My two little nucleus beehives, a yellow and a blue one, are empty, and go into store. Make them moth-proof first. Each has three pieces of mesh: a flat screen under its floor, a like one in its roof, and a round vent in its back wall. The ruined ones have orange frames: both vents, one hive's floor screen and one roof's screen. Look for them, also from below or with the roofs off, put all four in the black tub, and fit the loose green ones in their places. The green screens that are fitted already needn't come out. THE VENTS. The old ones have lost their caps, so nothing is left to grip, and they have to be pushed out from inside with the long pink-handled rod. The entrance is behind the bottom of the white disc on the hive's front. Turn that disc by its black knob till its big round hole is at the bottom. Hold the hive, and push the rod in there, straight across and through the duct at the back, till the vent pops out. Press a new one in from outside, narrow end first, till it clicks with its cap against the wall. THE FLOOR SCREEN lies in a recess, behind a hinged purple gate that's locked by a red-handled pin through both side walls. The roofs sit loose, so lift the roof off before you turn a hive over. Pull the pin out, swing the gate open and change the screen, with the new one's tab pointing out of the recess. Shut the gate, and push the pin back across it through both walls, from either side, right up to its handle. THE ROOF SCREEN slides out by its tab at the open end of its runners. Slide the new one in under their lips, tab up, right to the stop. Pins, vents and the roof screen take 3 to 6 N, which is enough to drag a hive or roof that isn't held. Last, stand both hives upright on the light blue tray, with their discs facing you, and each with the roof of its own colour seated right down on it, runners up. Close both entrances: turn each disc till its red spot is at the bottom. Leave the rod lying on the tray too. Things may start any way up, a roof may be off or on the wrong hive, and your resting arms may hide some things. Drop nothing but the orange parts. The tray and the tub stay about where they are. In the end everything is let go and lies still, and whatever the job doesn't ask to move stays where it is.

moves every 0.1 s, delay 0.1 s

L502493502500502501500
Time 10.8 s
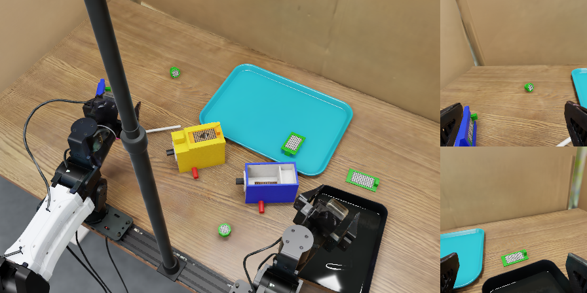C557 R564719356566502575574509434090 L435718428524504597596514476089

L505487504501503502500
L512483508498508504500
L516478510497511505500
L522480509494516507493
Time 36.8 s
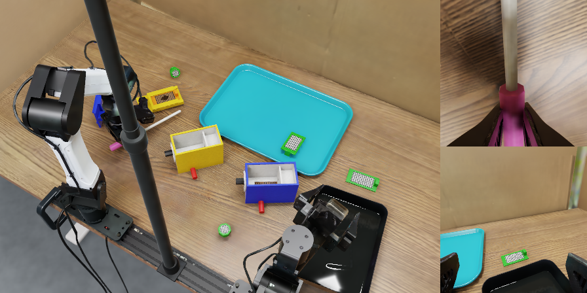C557 R564719356566502575574509434090 L429762424497600497561499420017

L500499501
L500499502
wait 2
R496496503501501502500 L501497506500500502490
R492492507501501504500 L503494511499500503490
R484494513499503509500 L503500511498500506490
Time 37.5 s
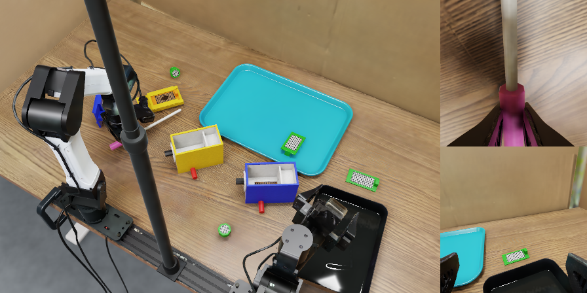C557 R563720357565504576575509435090 L429761425497600498560500420017

R481491515498507511500 L500510506495499508490
R480493515496512513500 L498516502495498508490
R486495511497516513500 L496514504497498508490
R491494507499517512500 L497511506499499506490
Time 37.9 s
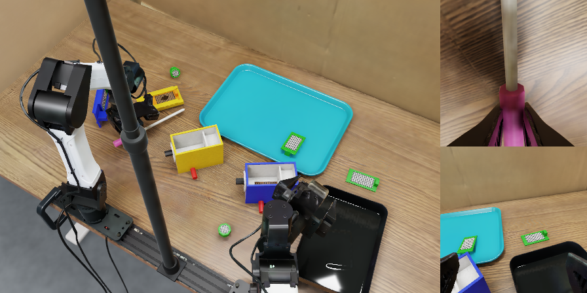C557 R551724366561524576577507436090 L431763427493600494560499420017

R498490502504515509500 L497508506500499505490
R497488504506512508500 L496509501499499504490
R495490506505510508500 L495509498498499504490
R492491508504507508500 L495510495497500504490
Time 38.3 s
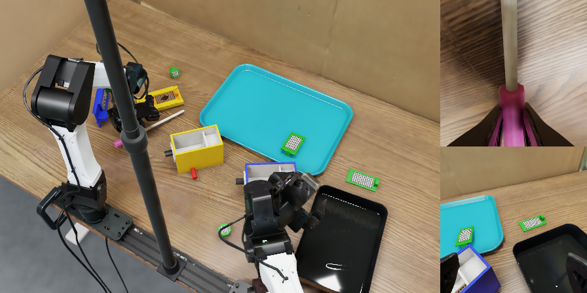C557 R548725367566532568570509429090 L431764428491599494561501421017

R493491507505506507500 L495511494497500504490
R494491507505505506500 L495511493496500504490
R494490507504505505500 L494512491496500504490
R494491507504504505500 L493512490496500504490
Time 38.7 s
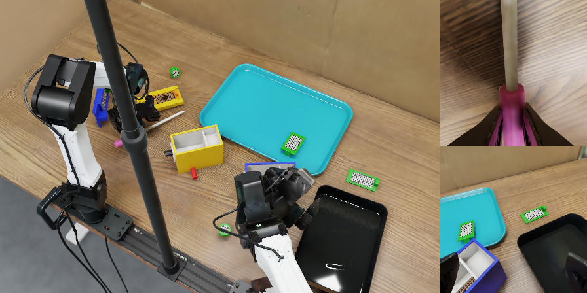C557 R546727369566539565567510426090 L431764428491599493561501420017

R494491507504504505500 L493512488496500504490
R495491506504504504500 L493512487495500504490
R496491505504503503500 L493512487495500504490
R498490504505503501500 L493512487495500504490
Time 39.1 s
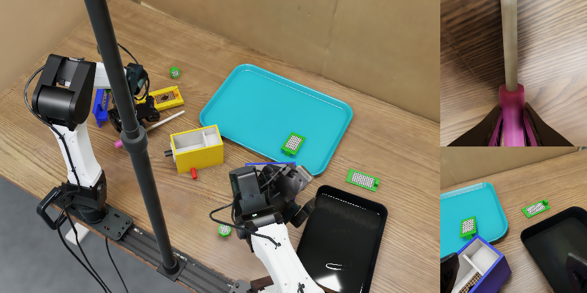C557 R544728370566543562564512424090 L431764428491599494561501421017

R499489503504502500500 L493512487495500504490
R500489503504502500500 L493511487495500504490
R500488503504502500500 L493511487495500504490
R500489502504502500500 L493510489495500504490
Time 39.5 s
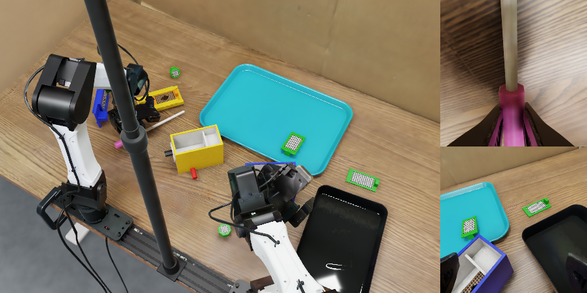C557 R544727371566543562564513424090 L431765428491599494561501421017

R500491502503501499500 L493508490495500504490
R501495500 L494506492496500504490
R500497500 L495502496498501503490
R500498501 L497500498
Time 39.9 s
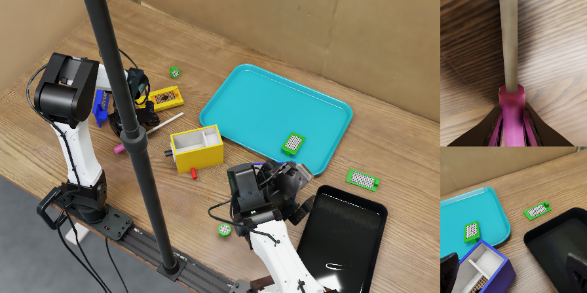C557 R544725371567541563563515424090 L430767426489599490561499421017

L498499500
hold
hold
R488503509496501506500 L500500501500500500529
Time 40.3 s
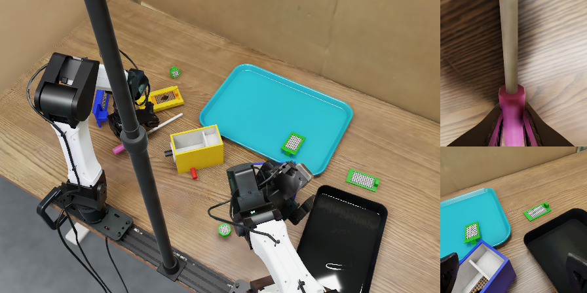C557 R544725371567540563563515424090 L429767425488599490561499421017

R476507518493503512500 L500500501501500500529
R473508521495503514500 L502499503501500499521
R470513522496505518500 L504497506503500497500
R468513521494506520500 L505497506503500497500
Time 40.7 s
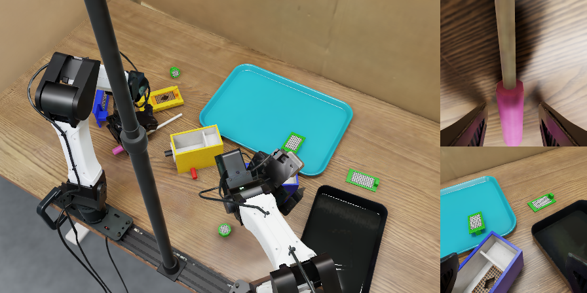C557 R538726376565550557561511421090 L428768424484598488561500421045

R470513519495506519500 L505498505502500497500
R468515519495506520500 L504497504502499497500
R466516519493506521500 L504497504502499497500
R468516518493505519500 L504497504502500498500
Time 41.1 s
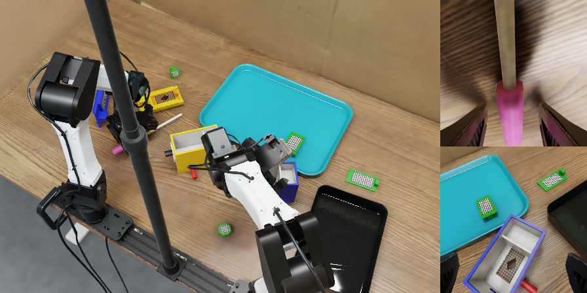C557 R529727383559564549555513417090 L428768424484598488561500420045

R466518517491506519500 L503497504
R464518517489506520500 L503497504
R467517516491505518500 L502498503
R469518518490507520500 L503489509503500498500
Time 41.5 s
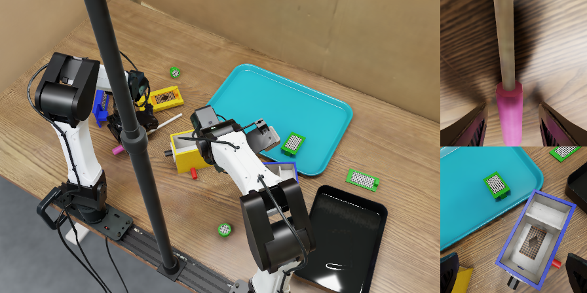C557 R519730391550577540548515413090 L429768424486598488561499421045

R471518521487510521500 L504479515505500498500
R467519525486510522500 L504474514505500498500
R465520524486509522500 L502475508504500499500
R471518516489507519500 L500483502
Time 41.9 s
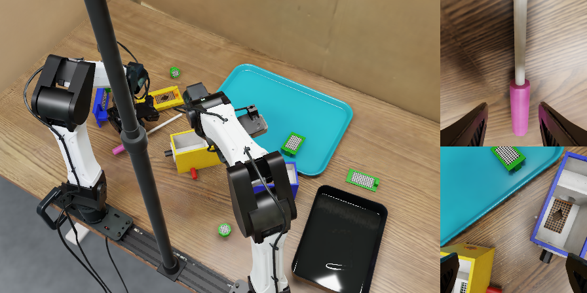C557 R508732400537589528540513409090 L430762428488599493561502421045

R470517515489507518500 L499486498499499501500
R468516514487507518500 L498485496497499501500
R470517515489506517500 L499486496497499501500
R471518513489506517500 L500490499
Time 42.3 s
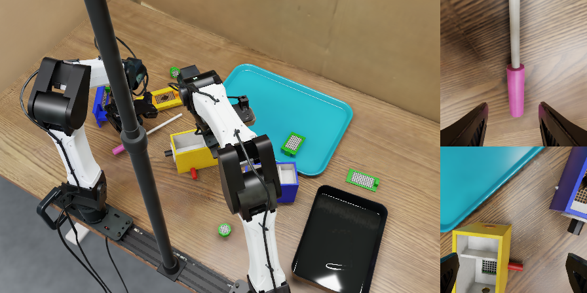C557 R497734407523596519534510406090 L430757426487599491561501420045

R474517510488505515500 L500494500
R477516510489505514500 L500496499499499501500
R481516508490505512500 L499497499
R486516505491505510500 L500497500
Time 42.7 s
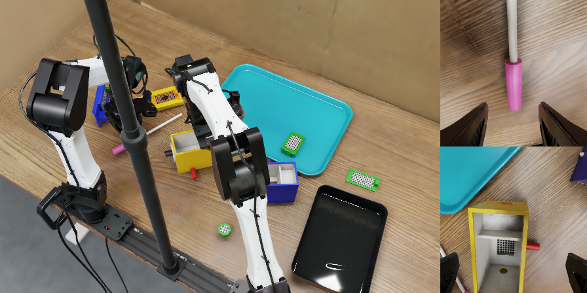C557 R489736412511599511530507405090 L429756425487599490561500420045

R489515504492504508500 L500498501
R492515503492504506500 L500498501
R494515502493504505500 L500498501
R495516502493504505500
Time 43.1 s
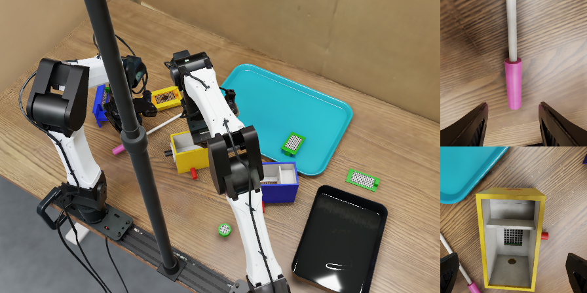C557 R484738415505600507528506404090 L429755425487599490561500420045

R498514500493504504500
R499515500494503503500
R500517500494503502500
R502516499494503502500
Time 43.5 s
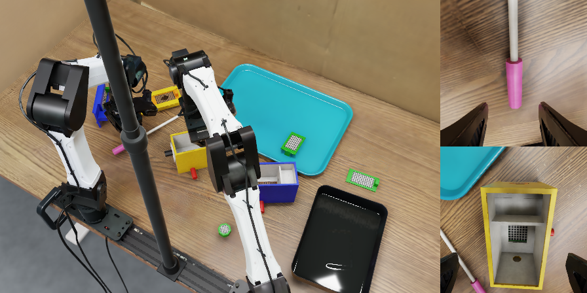C557 R482739417502600506527505404090 L430755426487599490561500421045

R503515497494503502500
R503513496495503502500
R504512496495503502500
R504512495494503501500
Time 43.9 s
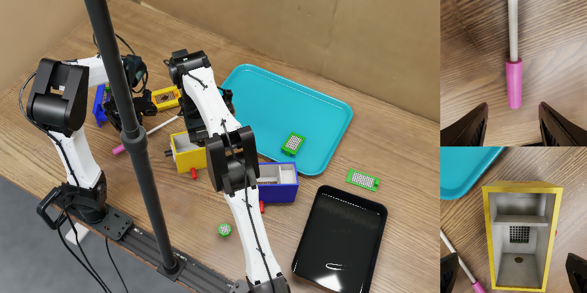C557 R482740417502600505527504404090 L430755426487599490561500421045

R504512495494503501500
R504511496495502501500
R502508497497501501500
R501504497
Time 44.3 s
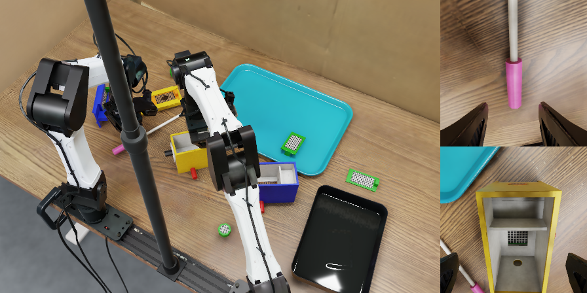C557 R483741417501600502525502403090 L430755426487599490561500421045

R500504496
R500502498
R501502498
R500501499
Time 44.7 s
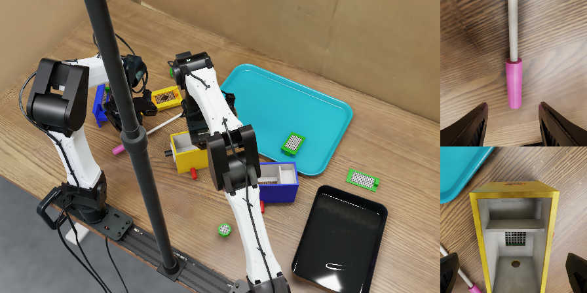C557 R483742416500600501525500403090 L430755426487599490561500421045

hold
R500497501
R500497501
R500497501
R500497501
R500497501
R500497501
R500497501
R500498501
R500497501
R500498501
R500498501
R494499498501499500500
R488501496502497499500
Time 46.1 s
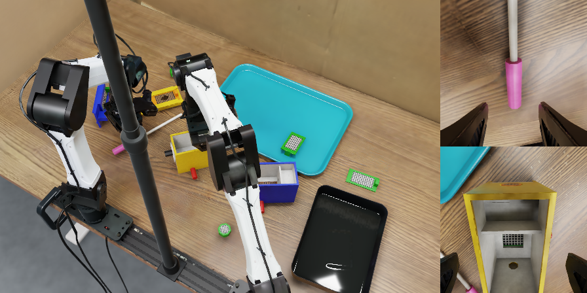C557 R483743416501600500525500403090 L430755426487599490561500421045

R489505495501497499500
R491505495
R493506497
R496507497
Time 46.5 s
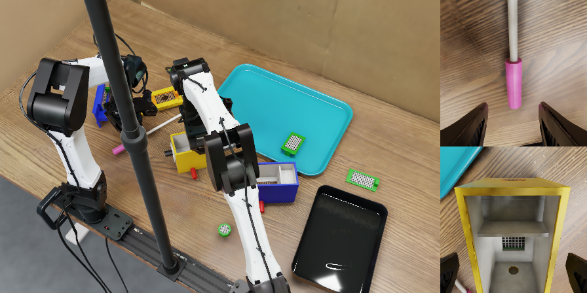C557 R481747415501600500526499404090 L430755426487599490561500421045

R497509497
R497509497
R497508498
R497506498
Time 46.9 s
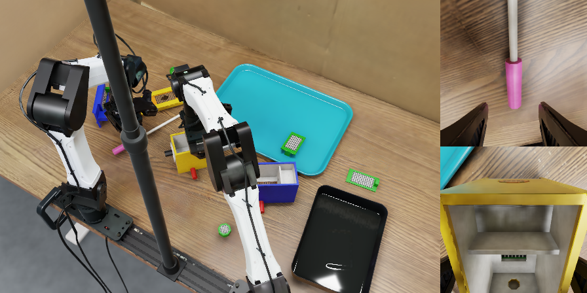C557 R481753415501600500526500404090 L430755426487599490561500421045

R498502498
R498501498
R497501499
R498502499
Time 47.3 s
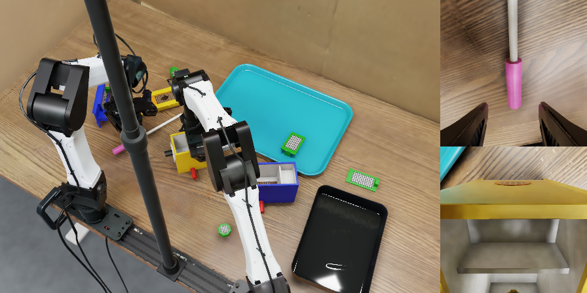C557 R481757415501600500526499404090 L430755426487599490561500421045

R498502499
R498501498
R498498499
R498497499
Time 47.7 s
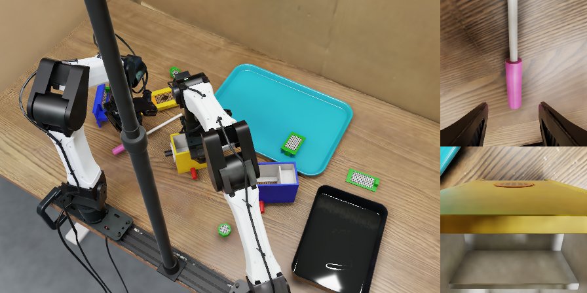C557 R481758415501600500526500404090 L430755426487599490561500421045

R498497499
R498497499
R498497499
R498497499
R498497499
R498496499
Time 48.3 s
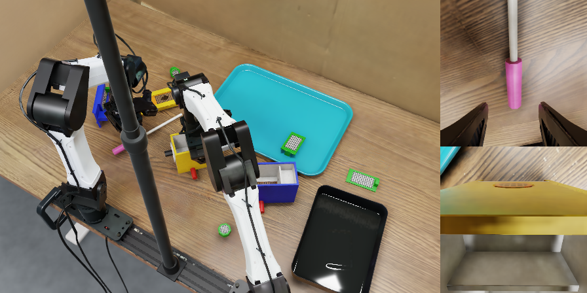C557 R481759415501600500527500404090 L430755426487599490561500421045

R499497500
R499498500
hold
R500500500499500500460
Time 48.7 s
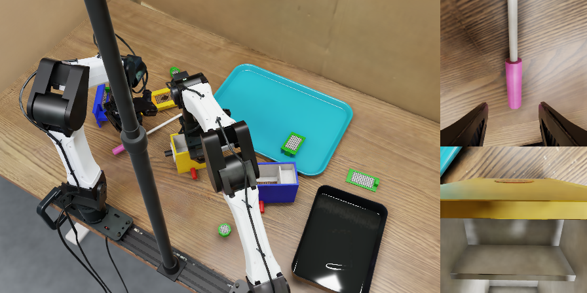C557 R481758415501600501527501404090 L430755426487599490561500421045

R500500500499500500460
R500500501500500500460
R499500502500500500460
R500500501499500500460
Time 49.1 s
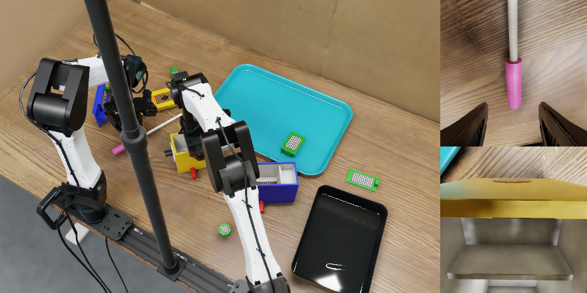C557 R481758415502600501527500404070 L430755426487599490561500421045

hold
R499500502
R499501503
R499503502
